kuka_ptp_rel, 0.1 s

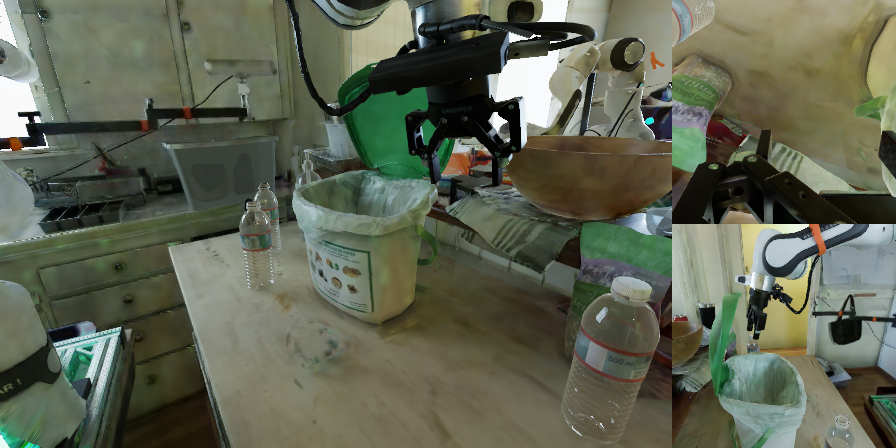R joints -9 6 -8 -105 8 124 -48, 628 -169 267, 24 2 -97, -45 89 -9, 80. Camera 290 -511 369, 36 87 -33, 92 -39 -3

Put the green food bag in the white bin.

PTP_REL {A1 -1.20, A2 2.16, A3 0.16, A4 2.73, A5 1.11, A6 -0.50, A7 -3.89}
GRIP(79.7)
